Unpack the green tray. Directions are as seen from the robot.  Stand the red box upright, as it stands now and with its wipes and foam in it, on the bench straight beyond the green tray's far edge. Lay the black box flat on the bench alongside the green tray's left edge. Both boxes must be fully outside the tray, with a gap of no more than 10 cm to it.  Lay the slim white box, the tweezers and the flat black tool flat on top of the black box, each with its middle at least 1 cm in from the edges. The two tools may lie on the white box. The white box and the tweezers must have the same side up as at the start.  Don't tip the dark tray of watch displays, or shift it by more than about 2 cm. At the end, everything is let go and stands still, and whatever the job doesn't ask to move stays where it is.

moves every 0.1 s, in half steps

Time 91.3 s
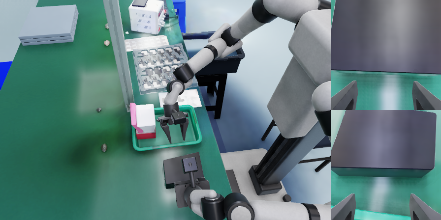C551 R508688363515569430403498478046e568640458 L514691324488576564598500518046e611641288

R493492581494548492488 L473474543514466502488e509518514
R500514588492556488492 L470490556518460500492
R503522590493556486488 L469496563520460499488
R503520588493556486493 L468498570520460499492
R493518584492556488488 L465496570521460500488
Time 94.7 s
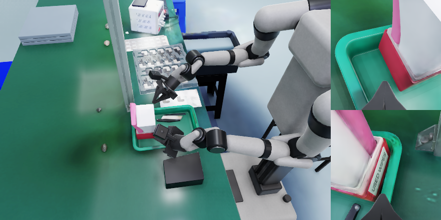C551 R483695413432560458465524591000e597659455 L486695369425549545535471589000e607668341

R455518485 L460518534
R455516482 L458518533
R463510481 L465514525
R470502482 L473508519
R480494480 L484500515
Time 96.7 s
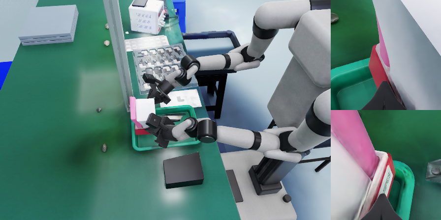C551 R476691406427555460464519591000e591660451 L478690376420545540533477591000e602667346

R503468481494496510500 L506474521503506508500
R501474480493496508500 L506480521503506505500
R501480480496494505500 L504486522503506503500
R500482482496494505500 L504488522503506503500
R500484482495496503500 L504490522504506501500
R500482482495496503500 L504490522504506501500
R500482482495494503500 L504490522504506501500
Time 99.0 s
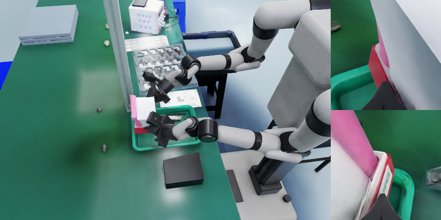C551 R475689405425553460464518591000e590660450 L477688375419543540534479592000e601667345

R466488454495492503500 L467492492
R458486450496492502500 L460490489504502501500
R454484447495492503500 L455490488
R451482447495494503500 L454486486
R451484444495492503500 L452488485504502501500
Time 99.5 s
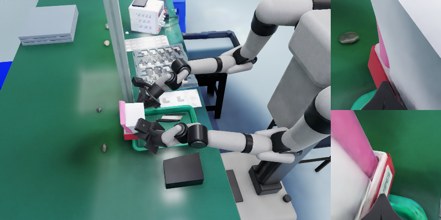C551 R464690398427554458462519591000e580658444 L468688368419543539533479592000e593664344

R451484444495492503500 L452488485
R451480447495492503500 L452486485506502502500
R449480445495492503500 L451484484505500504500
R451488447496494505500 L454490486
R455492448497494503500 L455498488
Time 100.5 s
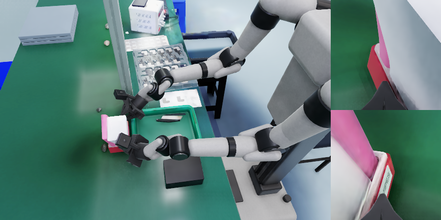C551 R450697389430557457461520590000e564652434 L454696359420546538530476592000e579657342

R497504473497496497500 L495510512504502495500
R497500476497496497500 L492504512504502495500
R497502476495494496500 L494504513504502495500
R498502477497494497500 L497506513504502495500
R498500477 L498506514
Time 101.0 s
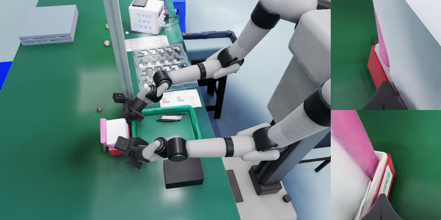C551 R450701389433560457461521590000e562650433 L454700359422550538528474592000e577656342

R497500479 L497504513
R497498479494496500500 L495504512
R493494486494496500500 L493500505
R491494495496496502500 L495498496
R490492505 L498496485
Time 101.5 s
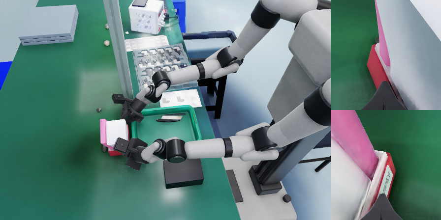C551 R450702389434560455460523589000e561650432 L453701359422549539529473592000e576655342

R490492515 L500498473
R489492522 L499496470
R490492521 L499496470
R491494519 L498498475
R493496518 L499498480
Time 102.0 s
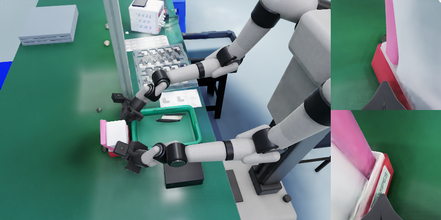C551 R449701389435559453459524588000e561649433 L454700356423549541531472591000e576656340

R492494512 L498496487
R492494512 L498498487
R492494512 L498498487
R492494512 L499498489
R493496508 L499500492
R496498505 L500500494
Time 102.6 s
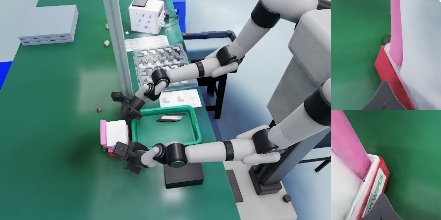C551 R449700390434559453459523588000e561649433 L453700355423549540530472591000e576656340

hold
hold
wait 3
R509492502500500500514 L508494494
R520484504500500500505 L517488486
R544466507498500499505 L538476472
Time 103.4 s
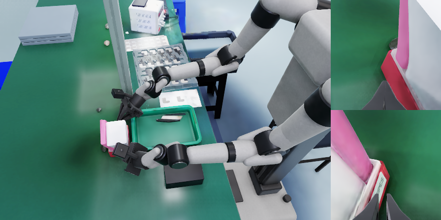C551 R450696391433557453458524588004e563650436 L455696351422548539529473592000e579657338

R569462509 L560478462
R578470514508488499507 L565478456497506497500
R575478517516474503506 L561480457495510496500
R569488518527452508508 L552480455491514498500
R567496508535434512506 L543482453490516499500
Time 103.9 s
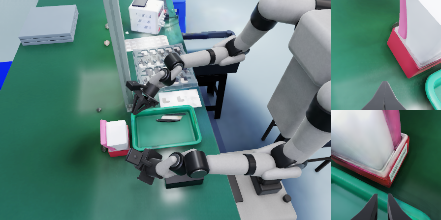C551 R467689394443561445437512577010e572649453 L468688341425550544536476590000e590661329

R556498517538430517509 L540488450489518498500
R547484519538430520506 L539488452487518497500
R551488515537430519509 L538486451487518497500
R553494512535430517506 L538484451489518498500
R552498513537430516509 L536482449487518499500
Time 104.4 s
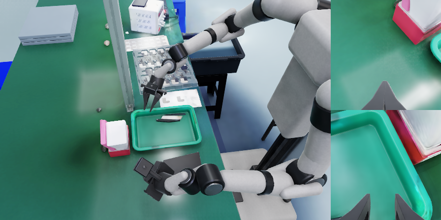C551 R481688398471574439405482523023e571631470 L478685328434556550550483585000e596658314

R552500511537430516506 L536484449487518499500
R546502511535430517509 L536486452487518499500
R542506513534430516506 L535486454487518499500
R538510512534430513508 L535488456490518499500
R533508508532430515506 L535490454490518499500
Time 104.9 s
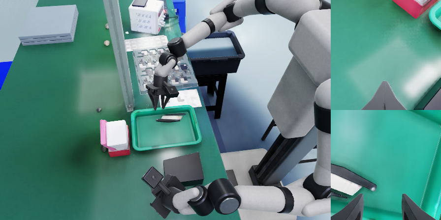C551 R492689401495589454416471454036e567621472 L486680315442561553562491578000e602653302

R530508505532428515508 L537494455489518498500
R531508498532428515506 L537494458489518498500
R531508495531428513508 L537494458489518498500
R531508495531428513506 L537494458489518498500
R528510498528434514507 L534496461490518496500
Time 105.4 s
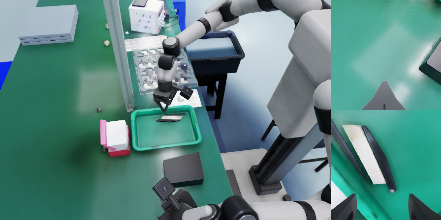C551 R500692404504598482465485407047e562618468 L494676304451567555574498568000e607646293

R527510497526440512505 L533500462491516498500
R521510497522452508505 L526502467493512499500
R518508494516460506500 L524506473494508498500
R511504494509474505500e495508490 L517506486497506497500
R508504494506484502500 L512506489
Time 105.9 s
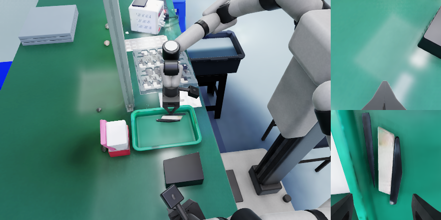C551 R504694405501600500500500400053e559618465 L499675298456571555579501561000e609643289

R509504492503492500500 L508508497
R508504488 L504508498
R505502491 L503506500
R505502491 L503506500
R505502491 L503506503
R505502491 L503504503
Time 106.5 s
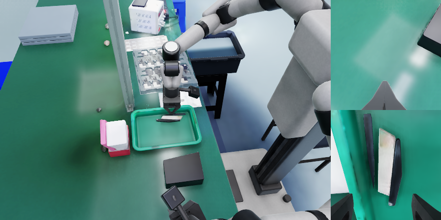C551 R504694404500600500502500400053e559619465 L499675297456571555579501561000e610643289

R502502494 L502504501
R503502497 L502504501
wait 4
R501508498
R503518500
R508540499
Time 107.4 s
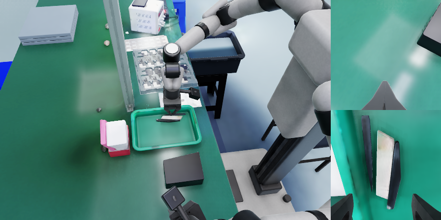C551 R505696404500600501503501400053e559620464 L500675297456571556579501561000e610643289

R511556499
R513562501
R513558501
R508540499
R503526500
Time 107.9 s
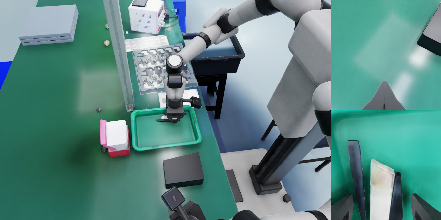C551 R508709404501600501504501400053e561627462 L500675297456571556579501561000e610643289

R497516503
R496516502
R499514502
R500516503
R500516503
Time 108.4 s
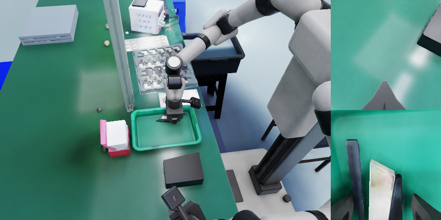C551 R507710403500600500505500400053e561628461 L500675297456571556579501561000e610643289

R500516503
R500516503500504500495
R500516503500504500495
R500516506500504500492
R501512508502506501492e504510498
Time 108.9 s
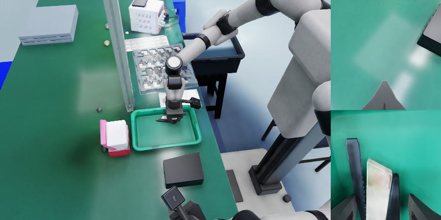C551 R507709403500600499506499400043e561628461 L500675297456571556579501561000e610643289

R503512508503504500492
R500500500500500500492
R500500500500500500492
R499498502500500500492
R500500500500500500492
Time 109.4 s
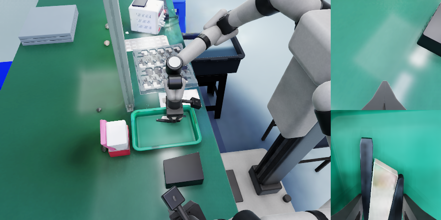C551 R507710403499600500506500400035e561628461 L500675297456571556579501561000e610643289

R499498502500500500495
R501496490500500500506
R501492480
R506484450
R509476423497496500500
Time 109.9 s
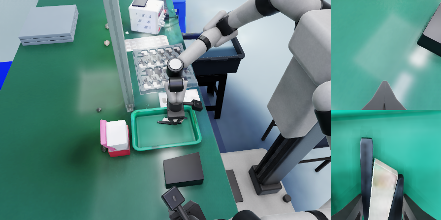C551 R509709398500600501506501400035e560629459 L500675297456571556579501561000e610643289

R508466396497494500500
R506462389
R507464382499496502500
R509468386499494502500
R509470386
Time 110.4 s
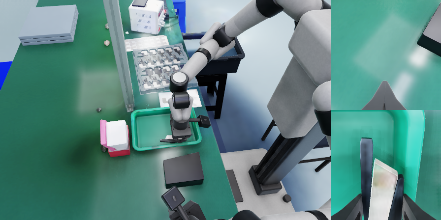C551 R512701370499600500511500401035e554632444 L500675297456571556579501561000e610643289

R511470387498496499500e463482423
R512472386498494499500e462472416
R505468385
R504478398499498502500
R510492416500496500500
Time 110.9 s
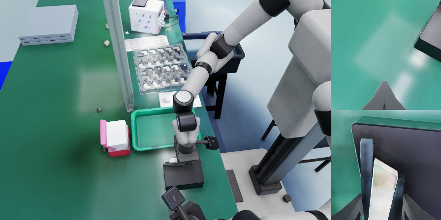C551 R515696343500600498515498401035e548630426 L500675297456571556579501561000e610643289

R504508456e485472453
R500516484e487470478
R490512502
R489508504
R492504503
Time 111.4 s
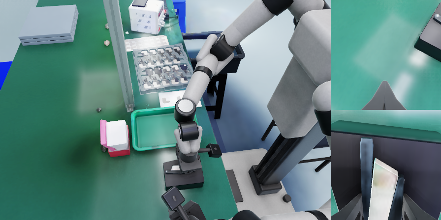C551 R516699339501600499517499402035e546627420 L500675297456571556579501561000e610643289

R493504505e496488499
R493504505e496488499
R493502505
R496502505
R497502503
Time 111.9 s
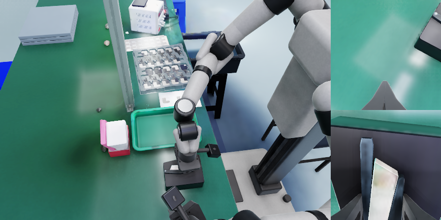C551 R515699340500600499516499401035e546626420 L500675297456571556579501561000e610643289

R497502503
hold
hold
hold
R500500500500500500516
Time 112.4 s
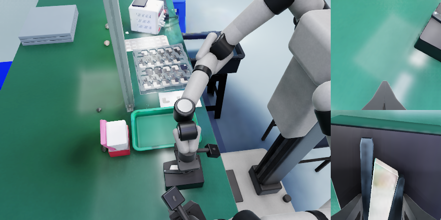C551 R515699340500600499516499401037e546626420 L500675297456571556579501561000e610643289

R500500500500500500516
R500500500500500500511
hold
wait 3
R500492500
R500482500
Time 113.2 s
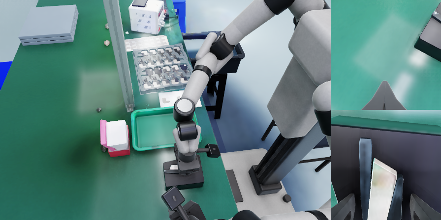C551 R515698339500600499516499401050e546625420 L500675297456571556579501561000e610643289

R500458503
R499440504
R500428518e482444532
R501422533e480432544
R497430537
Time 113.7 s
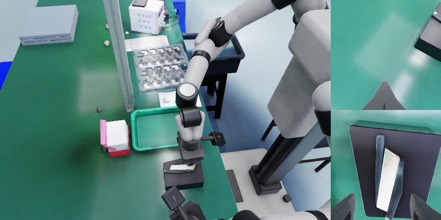C551 R517683343501600499516499401050e543616426 L500675297456571556579501561000e610643289

R497446534
R499466523e494454522
R500478516e494454510
R495484506
R495492503
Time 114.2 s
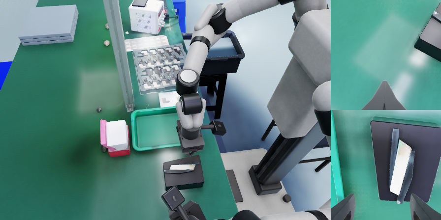C551 R516676347500600499516499401050e542607431 L500675297456571556579501561000e610643289

hold
hold
hold
hold
hold
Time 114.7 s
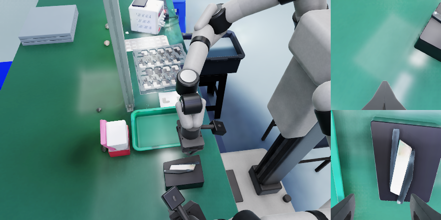C551 R516676347500600499516499401050e542607431 L500675297456571556579501561000e610643289

hold
hold
hold
hold
hold
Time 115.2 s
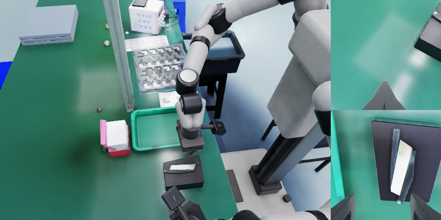C551 R516676347500600499516499401050e542607431 L500675297456571556579501561000e610643289

hold
hold
hold
